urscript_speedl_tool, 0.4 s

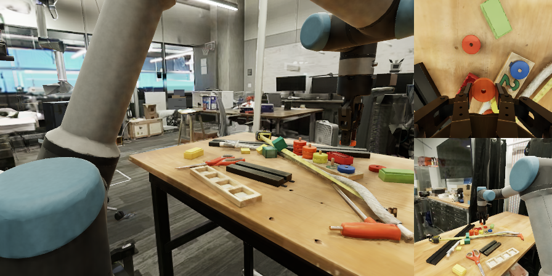R 367 134 604, -1 100 0, -71 -1 -71, 33. Camera 218, 0 21 98, 100 2 0

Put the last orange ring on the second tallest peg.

speedl(in_tool([-0.131, 0.021, 0.006, 0.00, 0.00, 0.64]), a=5)
rq_move(255)
